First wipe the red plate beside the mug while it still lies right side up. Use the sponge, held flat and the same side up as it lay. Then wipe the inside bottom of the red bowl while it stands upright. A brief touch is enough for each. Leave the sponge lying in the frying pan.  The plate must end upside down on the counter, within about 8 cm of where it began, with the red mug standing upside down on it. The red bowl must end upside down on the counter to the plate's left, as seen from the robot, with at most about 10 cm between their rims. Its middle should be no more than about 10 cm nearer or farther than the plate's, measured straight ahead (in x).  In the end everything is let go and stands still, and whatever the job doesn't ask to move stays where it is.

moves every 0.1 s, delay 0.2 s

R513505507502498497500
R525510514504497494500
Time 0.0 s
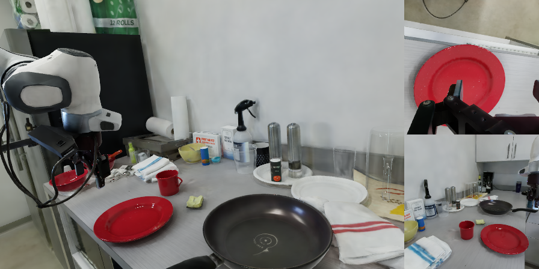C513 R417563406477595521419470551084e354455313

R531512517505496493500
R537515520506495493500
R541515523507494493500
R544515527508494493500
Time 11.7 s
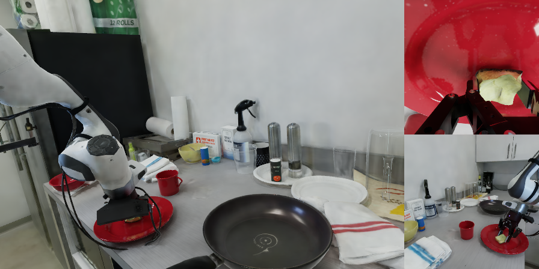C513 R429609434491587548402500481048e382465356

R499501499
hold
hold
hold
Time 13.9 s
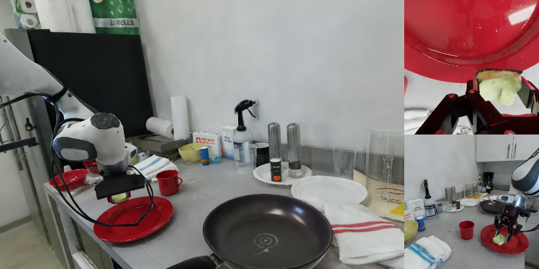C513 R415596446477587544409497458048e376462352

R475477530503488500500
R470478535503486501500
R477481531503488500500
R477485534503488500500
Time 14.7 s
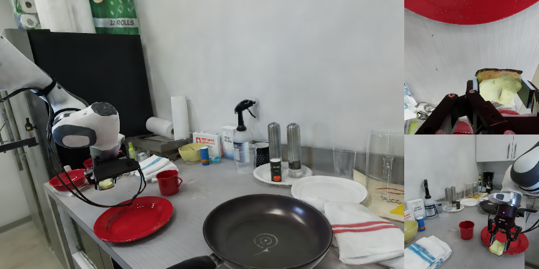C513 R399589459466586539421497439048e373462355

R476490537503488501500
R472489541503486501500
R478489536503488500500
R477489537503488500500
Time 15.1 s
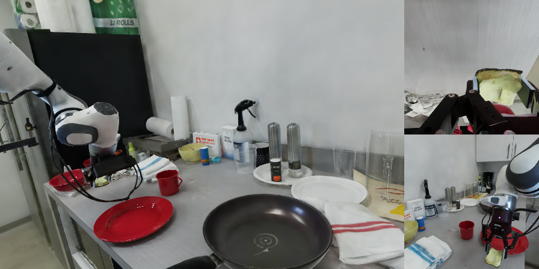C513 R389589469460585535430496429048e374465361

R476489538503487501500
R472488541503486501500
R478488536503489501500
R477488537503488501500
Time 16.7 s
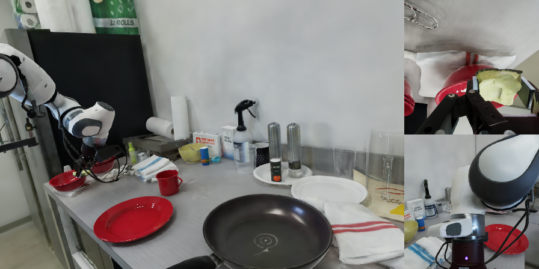C513 R354589502445582514471497404048e374484385

R486486531503492501500
R489485528502493502500
R492484525502495502500
R495484522502496501500
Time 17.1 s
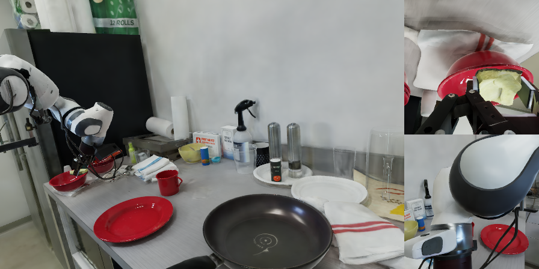C513 R347590509444582509480498402048e373492391

R496484520503497501500
R496484518503497501500
R496483517502497501500
R496483516502497501500
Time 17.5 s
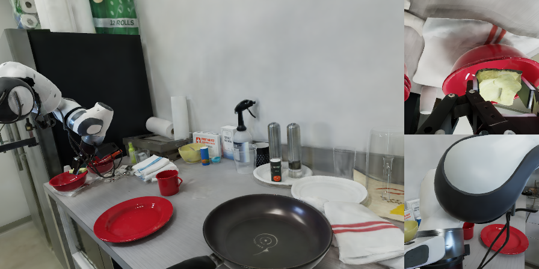C513 R345590512443582507485498401048e372497395

R498483515502498501500
R500484513502498501500
R502484511
R503484509
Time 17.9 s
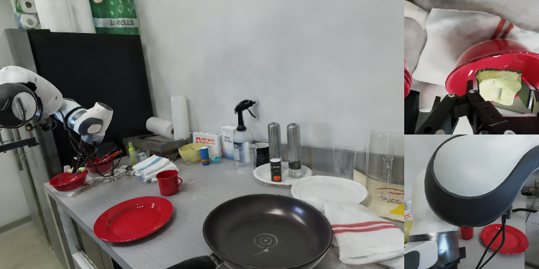C513 R343590514442582506487498401048e371500396

R503483509
R503483508
R503484506
R502489504
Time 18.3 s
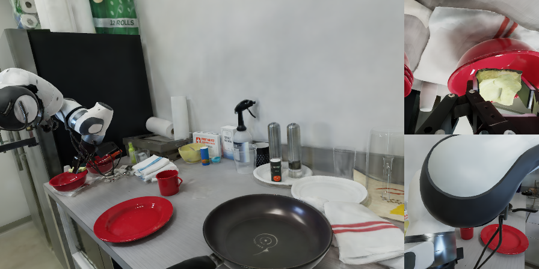C513 R343589516442582505488498401048e371502397

R502495501
hold
R500502499
R499502499
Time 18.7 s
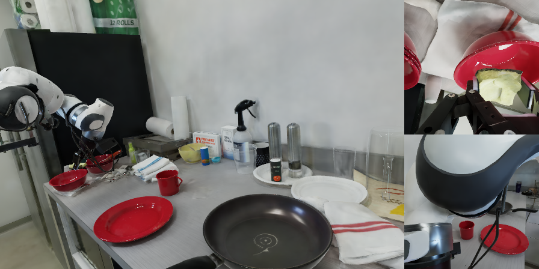C513 R343585517442581507488500401048e372502397

R499502499
hold
hold
hold
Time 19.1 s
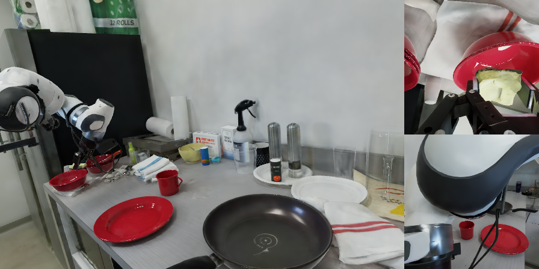C513 R343586517441581506488499401048e372502397

hold
R491510495504500499500
R481520490506500498500
R479522488507500497500
R480528486505500498500
R485528488504500498500
R490527491503501499500
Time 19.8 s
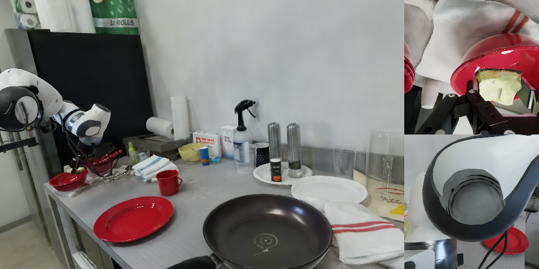C513 R340590517442581509488502401048e371501397

R493525493503501499500
R494518496503501500500
R494516499503501501500
R494514501503501501500
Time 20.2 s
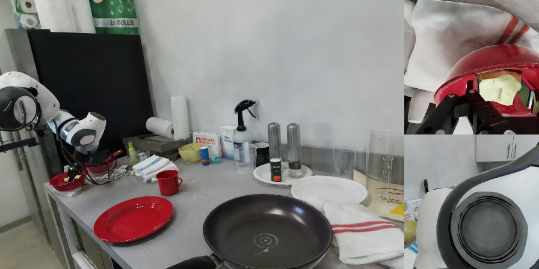C513 R336599514444582510489504401048e370501397

R495513502503501501500
R495513502503501501500
R495512502503501501500
R495510502503501501500
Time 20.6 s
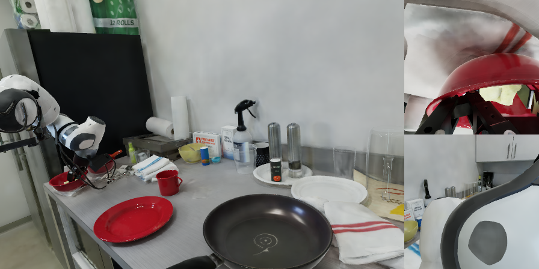C513 R334604513444582510489504401048e370502398

R494507503503501501500
R492505503
R493504503
R494504503
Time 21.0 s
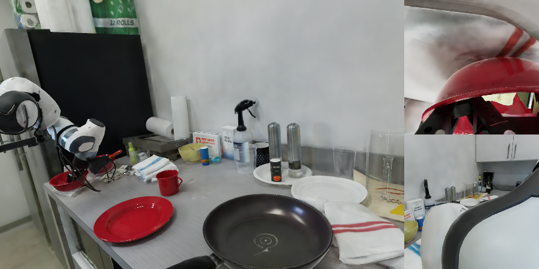C513 R333606514444582510489504401048e370503398

R495504502
R497504502
R497504502
R497504502
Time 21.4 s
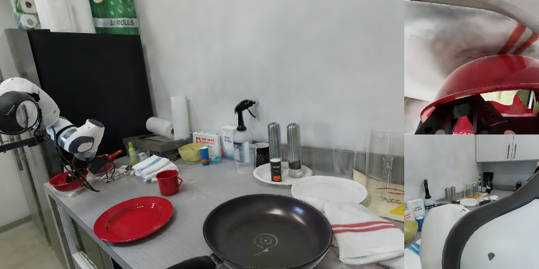C513 R332606514444582510489505401048e369504398

R498504501
R499503500
R500503499
R501502499
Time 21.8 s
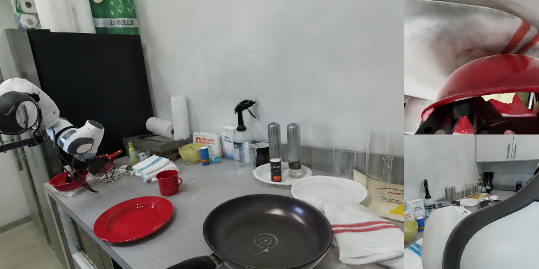C513 R331607515443581512488506401048e369504399

R501502498
R501504498
R501506498
R502506498
R502506498
R502506498
R502506498
R502506498
R502506498
R502506498
R502506498
R508487497
R514469496
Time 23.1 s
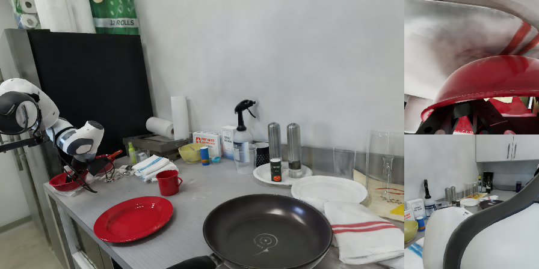C513 R331607515443581513488507401048e369504399

R526450494
R537432491
R546436486
R550448482496500500500
R551464479496500499500
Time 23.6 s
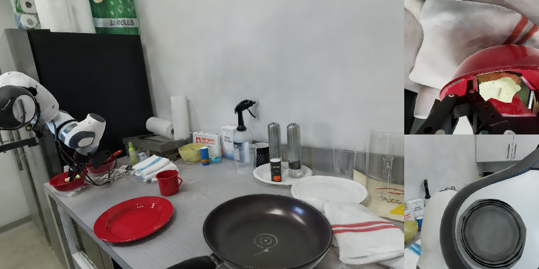C513 R337597517443581515487510401048e370500396

R538479480496500499500
R536486476496501499500
R536488472496503499500
R540487467497504500500
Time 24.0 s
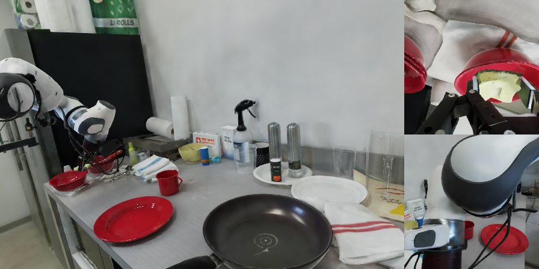C513 R351587515443581516485509402048e375494392

R534485470497504500500
R535485468498505500500
R534486466498507500500
R536487464498509500500
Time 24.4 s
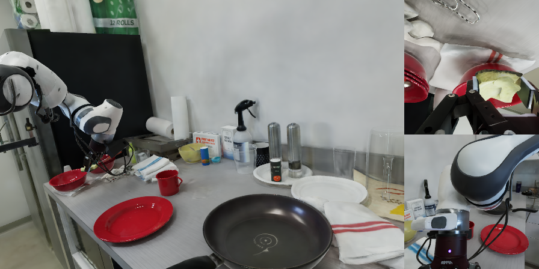C513 R362587509444581517480507402048e379490388

R530488468499508500500
R531488467499508500500
R532489466499509500500
R535489464499510500500
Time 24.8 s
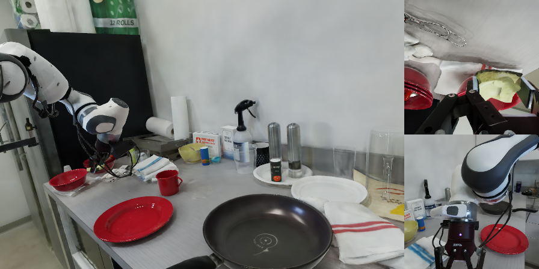C513 R372586503445581521472506404048e381484383

R528489469499508500500
R529488468499508500500
R531488468499509500500
R534489466499510499500
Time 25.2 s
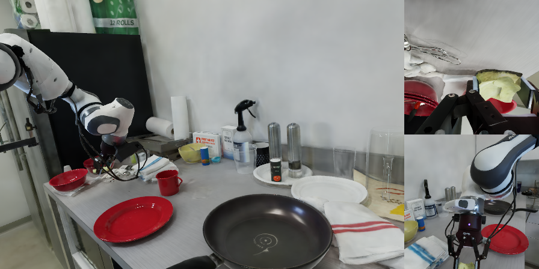C513 R382586495447581525463505407048e383480378

R528489471500508500500
R528488470500508500500
R529488469500508500500
R533488467499509500500
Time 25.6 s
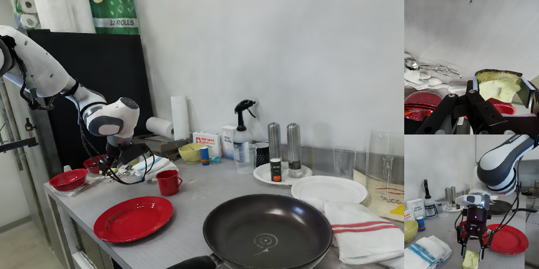C513 R392586488450581530454504411048e384476373

R526488472499508500500
R527488472500508500500
R528488472500509500500
R532488469500510500500
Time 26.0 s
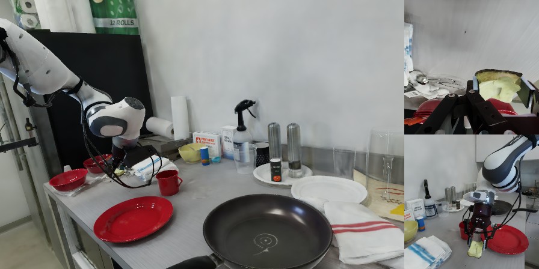C513 R402586480453582534446504416048e385473368

R526488474500507500500
R527488473500508501500
R528488473500508501500
R532488471500509501500
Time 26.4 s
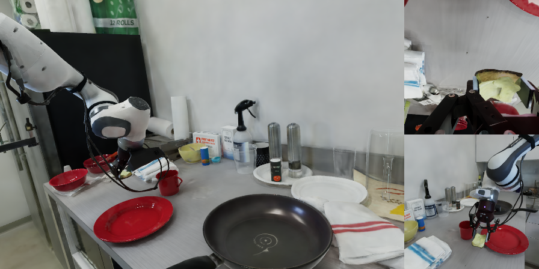C513 R411586474457582537439504421048e386471365

R525488476500507500500
R527488475500508500500
R527488475500509500500
R531488472500510500500
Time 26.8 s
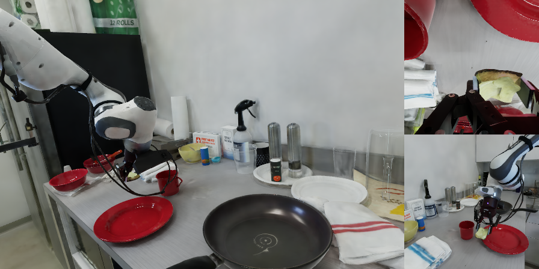C513 R423586466460582541431503428048e387469361

R525488476500508501500
R526488475500508501500
R528488475500508501500
R531488473500509501500
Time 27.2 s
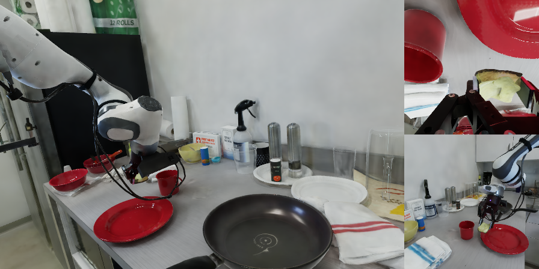C513 R433586459465582544424503435048e388468358

R524488478501508501500
R526488478501508501500
R527488477500509501500
R531489474500510501500
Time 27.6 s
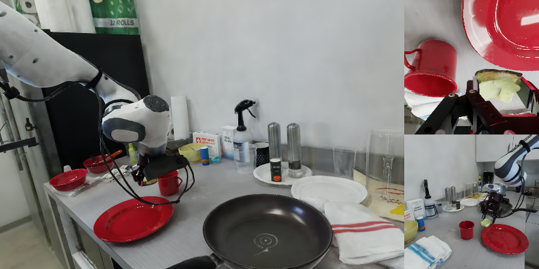C513 R443586452469583547419502442048e389467355

R525489479500508501500
R526489478500509501500
R528488478500509501500
R532488476500510501500
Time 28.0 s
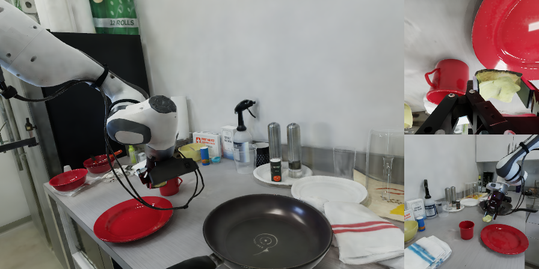C513 R451586445473583549414502449048e391467353

R525488480500509502500
R527488480500510502500
R530488481500510502500
R534488479500511502500
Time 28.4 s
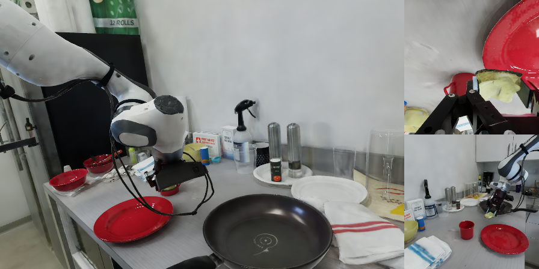C513 R461586437477583551410503456048e392467351

R529487484500509502500
R532488484501509502500
R534489484501510502500
R538490481500511502500
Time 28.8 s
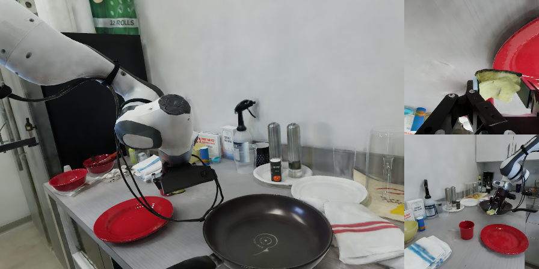C513 R471586429483583553406502466048e394467349

R533492486500509502500
R535494486500509502500
R537495486500510502500
R542495483500511502500
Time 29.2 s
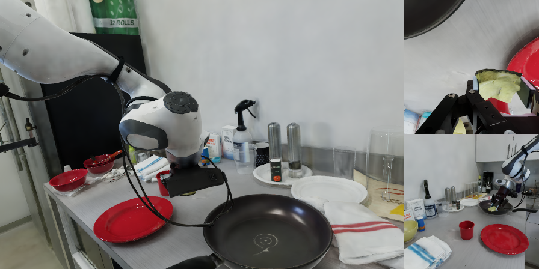C513 R480585422488583554403502475048e395468347

R536495487500509502500
R537495486501509502500
R539496485501510503500
R543496482500511503500
